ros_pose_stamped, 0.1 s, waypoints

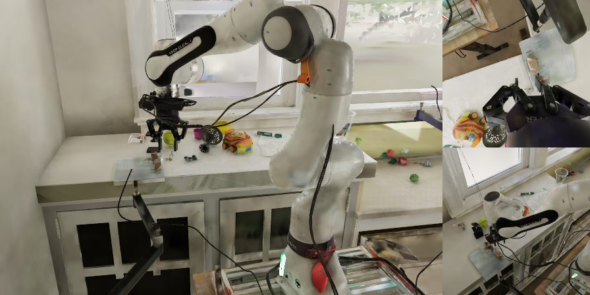R 407 328 73, -6 3 -100, 39 92 0, 49. Camera -773 439 523, 91 -23 -36, -24 -97 0
pose: {position: {x: 0.4073, y: 0.3275, z: 0.0726}, orientation: {x: -0.197, y: -0.980, z: -0.009, w: 0.034}}
gripper: {position: 0.0494}

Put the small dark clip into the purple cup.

pose: {position: {x: 0.4292, y: 0.2673, z: 0.0706}, orientation: {x: -0.435, y: -0.893, z: -0.050, w: 0.106}}
gripper: {position: 0.0502}
